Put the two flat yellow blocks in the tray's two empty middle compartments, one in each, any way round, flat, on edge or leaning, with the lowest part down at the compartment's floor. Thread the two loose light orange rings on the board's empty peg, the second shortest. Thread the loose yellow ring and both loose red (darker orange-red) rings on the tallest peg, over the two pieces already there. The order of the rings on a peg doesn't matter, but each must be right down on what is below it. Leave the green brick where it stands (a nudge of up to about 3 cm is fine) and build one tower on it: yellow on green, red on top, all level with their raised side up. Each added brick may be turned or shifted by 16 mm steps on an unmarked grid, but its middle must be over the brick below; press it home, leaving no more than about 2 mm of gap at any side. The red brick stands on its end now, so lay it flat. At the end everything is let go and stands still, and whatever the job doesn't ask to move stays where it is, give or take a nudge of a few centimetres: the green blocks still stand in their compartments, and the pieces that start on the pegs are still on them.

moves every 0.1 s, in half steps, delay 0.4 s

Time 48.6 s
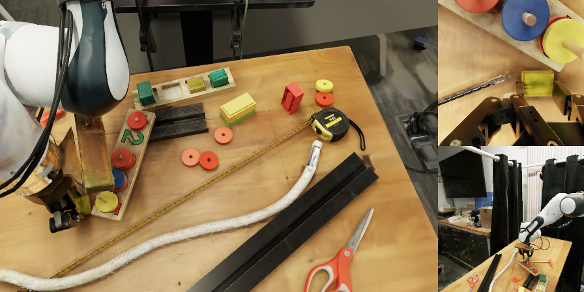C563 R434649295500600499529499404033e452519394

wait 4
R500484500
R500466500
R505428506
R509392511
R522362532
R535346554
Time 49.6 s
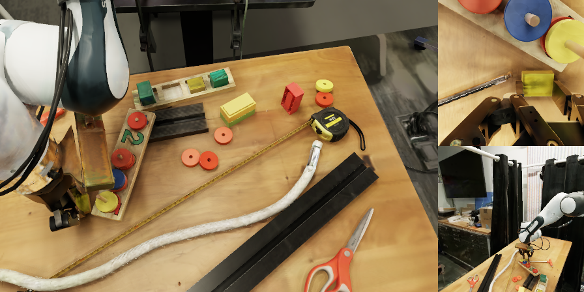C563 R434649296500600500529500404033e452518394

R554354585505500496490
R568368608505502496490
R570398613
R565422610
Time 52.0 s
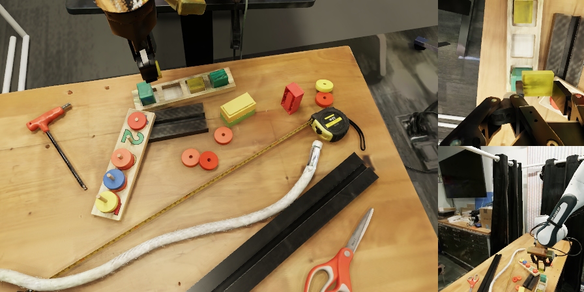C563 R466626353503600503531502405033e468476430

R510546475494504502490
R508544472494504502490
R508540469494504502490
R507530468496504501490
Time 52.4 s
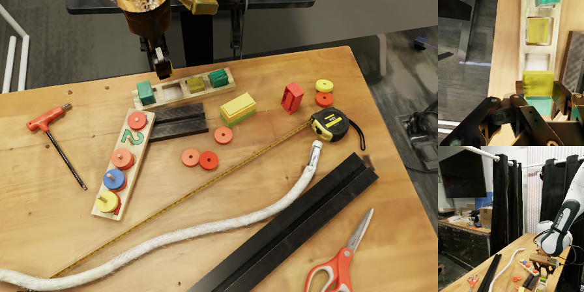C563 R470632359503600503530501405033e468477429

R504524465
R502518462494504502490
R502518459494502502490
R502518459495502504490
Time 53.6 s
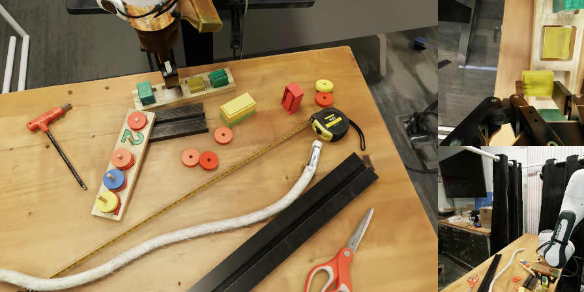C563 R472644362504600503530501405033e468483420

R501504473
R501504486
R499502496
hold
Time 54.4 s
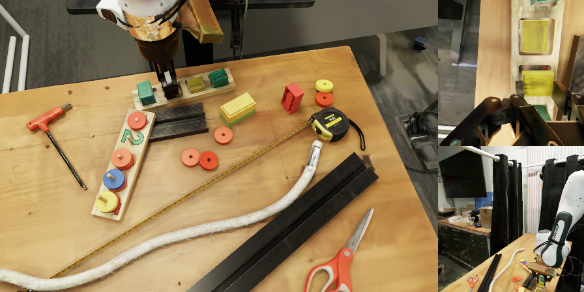C563 R472645356503600500529499404033e468485417

R500496503
R500496503
R500496503
R500496503
R500496503
R500496503
R500496503
R500496503
R500496503
R500496503
R500498503
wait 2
R501498502501500504490
R501498502501500507490
R503496503499500511490
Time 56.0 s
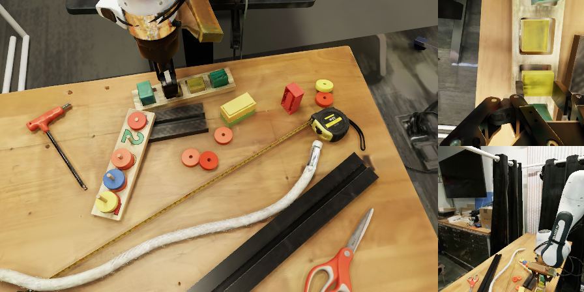C563 R471644356503600500529499404033e468484417

R504494505498502513490
R504494505498502510490
R503496503500502506490
hold
R494500500
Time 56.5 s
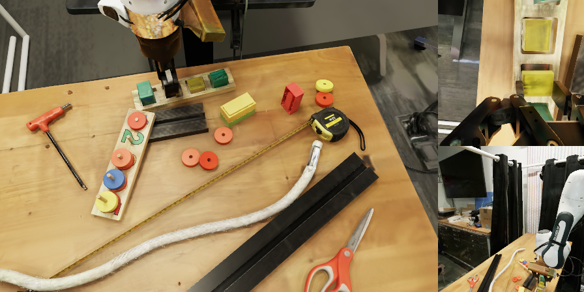C563 R471644357499600500530500405033e470484418

R494500500
R496500498
hold
hold
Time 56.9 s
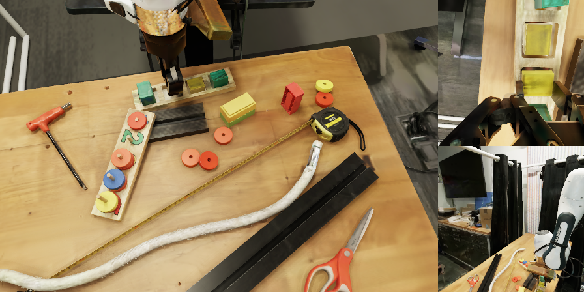C563 R472643357497600499530500405033e473484418

R500506497
R499510496
R498510494
R498510494
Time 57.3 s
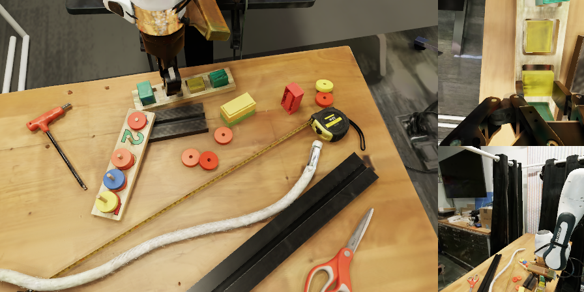C563 R472643357496600499529500404033e473484418

R498510494
R500510494
R500510494
R500510494
R500510494
R500510494
R500506494
R500504497
hold
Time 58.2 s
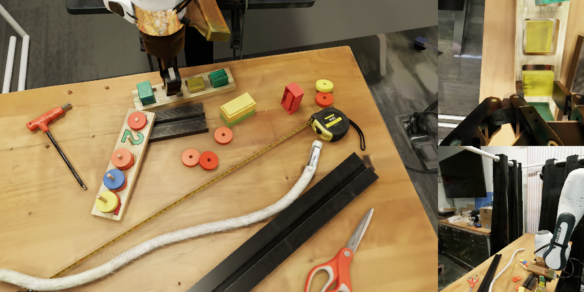C563 R472644357496600499529500404033e473484418

hold
hold
hold
R500500500
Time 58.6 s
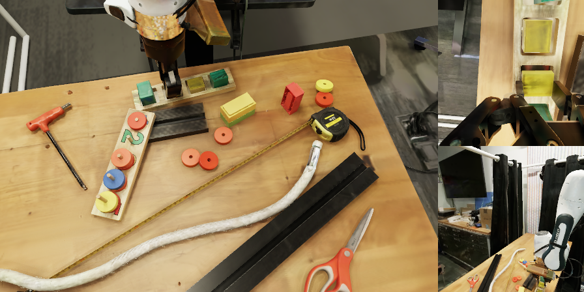C563 R472645356496600500529501404033e473485417

R500502500
R500504500
R500506500
R500506500
R500506500
R500504500
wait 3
R499502498500500500514
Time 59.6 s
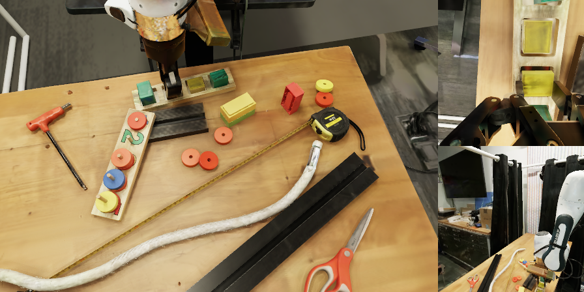C563 R472645356496600499529501404033e473485416

R500500500500500500511
R500500500500500500511
R500500500500500500506
hold
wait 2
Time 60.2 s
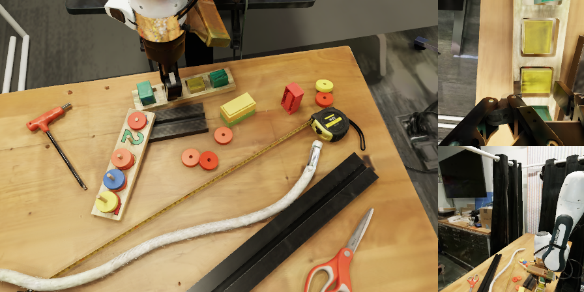C563 R472646356496600499529501404041e473485416

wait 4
R500484500
R500466500
R525438505497488503500
R550412510494476505500
R574410519492468506500
R585420532495468507500
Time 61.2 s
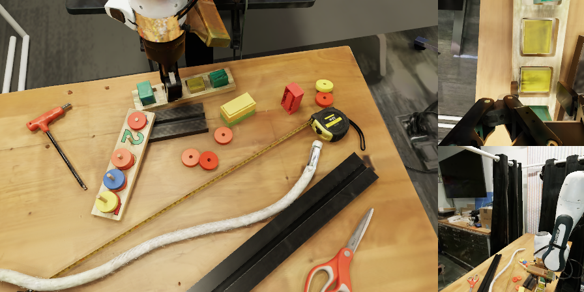C563 R472646356496600499529500404043e474485417

R586432539495470507500
R557452539500480506500
R554464535498480507508
R556470531498478507508
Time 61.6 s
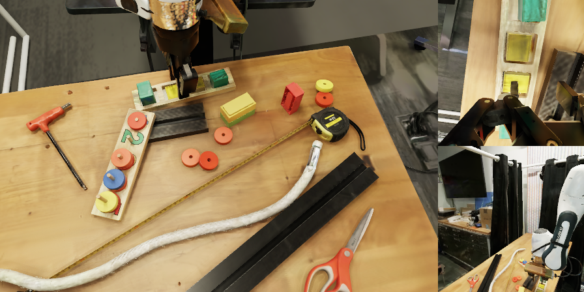C563 R482637353495600492542495409043e477481422

R570472530497476508506
R553474526497482505500
R558476524495482507500
R561478522495478507500
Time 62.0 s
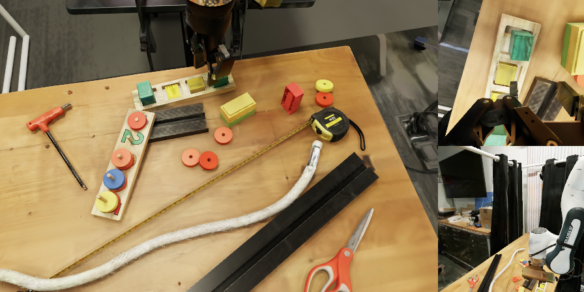C563 R492632356494599489552494415048e481478428

R573480521494476508500
R555482516494482505500
R560484512494482505500
R563486506492478506500
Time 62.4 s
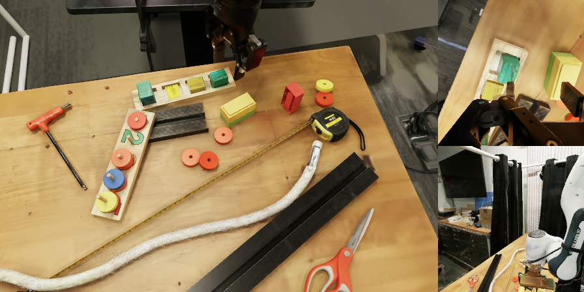C563 R503631358493599486562493422051e484477430

R576488506492474506500
R556492504494482505500
R561500503494482505500
R564506501494480508500
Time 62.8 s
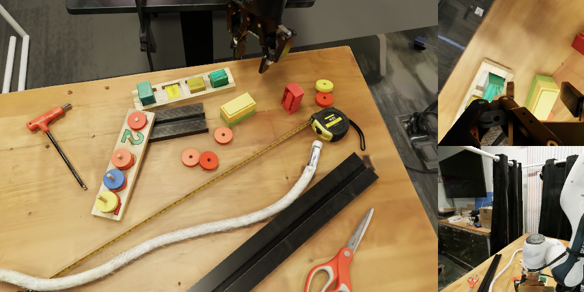C563 R514630360493598482571492430051e488477432

R577512500492476509500
R560512499494482508500
R561518498494480508500
R563522494494478508500
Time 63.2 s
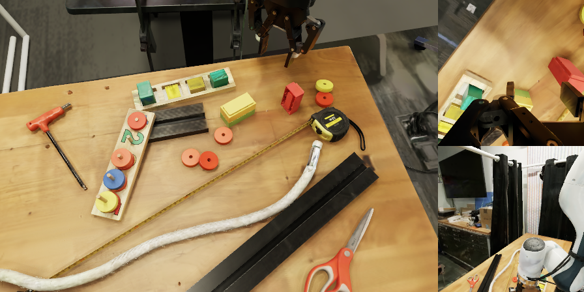C563 R525629362494597478579491440051e492477433

R572524491491476508500
R556522492492482506500
R550528491494484505500
R543532489494486505500
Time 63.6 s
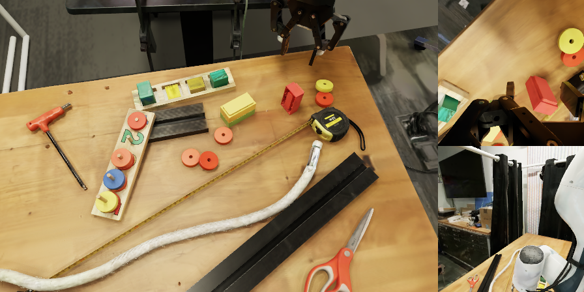C563 R536631363495596474586491450051e497479432

R539532488494486505500
R538532489495488504500
R533528490497490503500
R526520491497492500500
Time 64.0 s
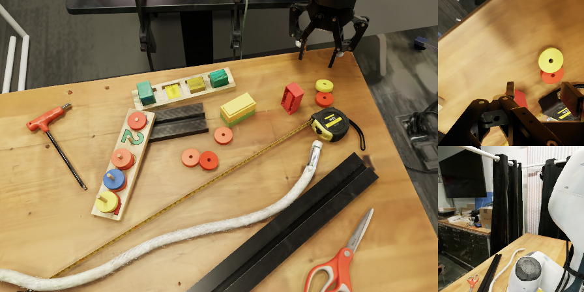C563 R546634364495595470592492460051e504483430

R518518490
R512518490
R508518491
R509520492
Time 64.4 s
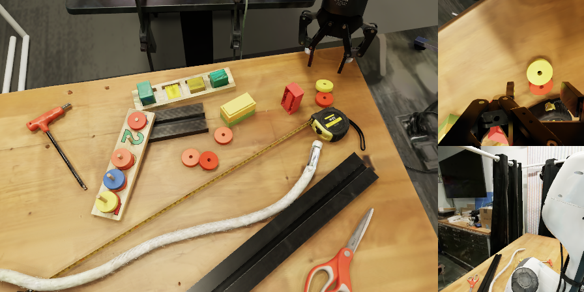C563 R551639363495595468594493466051e509486429

R509520492
R508514494
R506508495
R503504495
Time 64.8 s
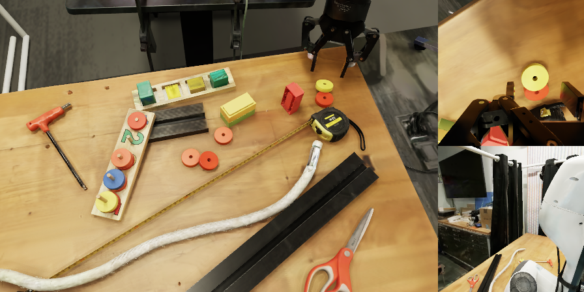C563 R553641363496595468594493467051e512489427

R503500495
R502500496
hold
hold
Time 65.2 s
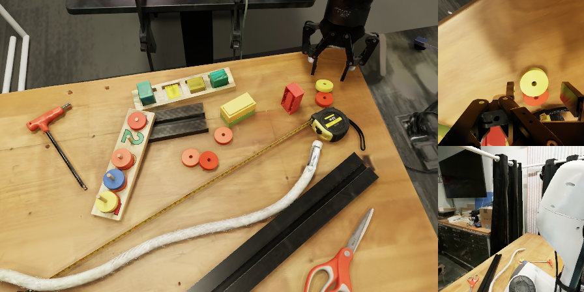C563 R553643362496595468594493467051e513490427

hold
hold
R499508498
R497514497497500500500
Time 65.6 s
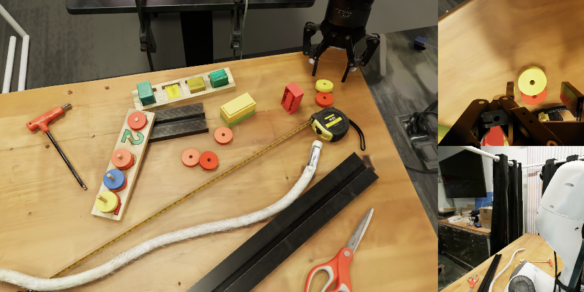C563 R554643362496594467594492467051e514491426

R496518495
R496520495496500501500
R498520494
R502520493
R502518493
R502512493
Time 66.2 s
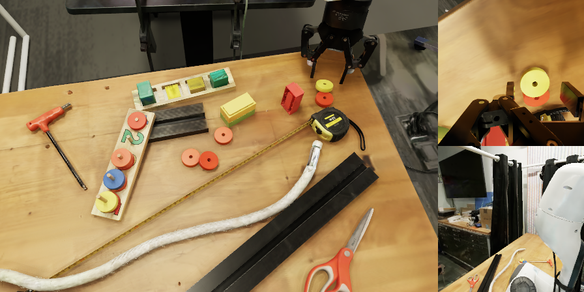C563 R553645361496594466594492467051e515492426

R502506496
R502502496
hold
hold
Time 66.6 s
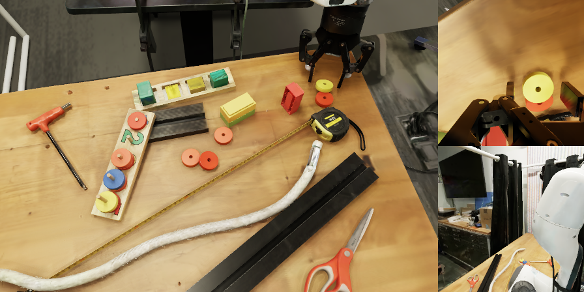C563 R552647361496594465594492467051e518494426

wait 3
R500500500500500500460
R500500500500500500460
R500500500500500500460
R500500500500500500460
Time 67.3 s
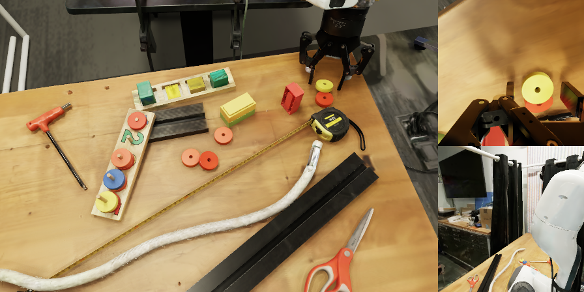C563 R553648360496594465594492467051e518495426

R500500500500500500464
R500500500500500500464
R501500502500500500464
hold
